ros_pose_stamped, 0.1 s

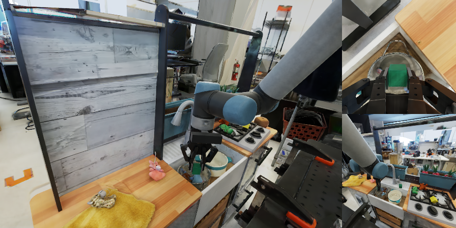R 611 55 18, -11 9 -99, 62 78 0, 27. Camera 327 458 429, 68 -61 -40, -64 -77 9
pose: {position: {x: 0.6111, y: 0.0555, z: 0.0179}, orientation: {x: -0.328, y: -0.942, z: -0.023, w: 0.066}}
gripper: {position: 0.0272}

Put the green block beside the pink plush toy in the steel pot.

pose: {position: {x: 0.6112, y: 0.0555, z: 0.0134}, orientation: {x: -0.328, y: -0.942, z: -0.023, w: 0.066}}
gripper: {position: 0.0002}
